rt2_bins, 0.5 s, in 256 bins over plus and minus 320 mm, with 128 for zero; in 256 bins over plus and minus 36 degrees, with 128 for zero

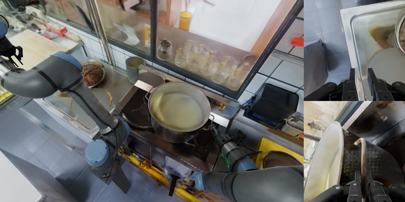R 441 -106 193, 64 65 -41, 4 -55 -83, 10. L 137 1002 354, 0 -1 -100, 98 -17 0, 21. Camera -88 -62 1006, 50 31 -81, 53 -85 0

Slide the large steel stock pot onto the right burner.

0 128 127 129 128 128 129 255 128 128 128 128 128 128 195
